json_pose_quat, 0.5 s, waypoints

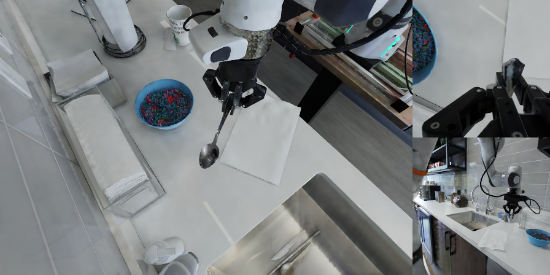R 639 11 333, 8 3 -100, -56 83 -3, 17. Camera 837 218 739, -24 -37 -90, -83 55 0
{"arm": {"position": [0.639, 0.011, 0.333], "rotation": [0.044, -0.292, 0.955, 0.000], "gripper": 0.017}}

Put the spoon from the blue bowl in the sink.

{"arm": {"position": [0.632, 0.216, 0.299], "rotation": [0.092, -0.159, 0.983, 0.002], "gripper": 0.000}}
